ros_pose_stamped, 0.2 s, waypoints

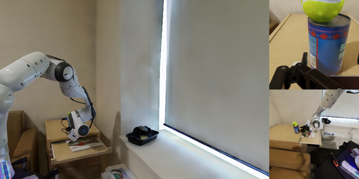R 698 241 52, 58 78 -23, 80 -60 -2, 90. Camera -381 -818 529, 89 44 -12, 44 -90 1
pose: {position: {x: 0.6981, y: 0.2408, z: 0.0516}, orientation: {x: -0.703, y: -0.346, z: -0.552, w: 0.285}}
gripper: {position: 0.0900}

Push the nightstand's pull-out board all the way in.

pose: {position: {x: 0.6421, y: 0.1771, z: 0.0575}, orientation: {x: -0.700, y: -0.349, z: -0.557, w: 0.280}}
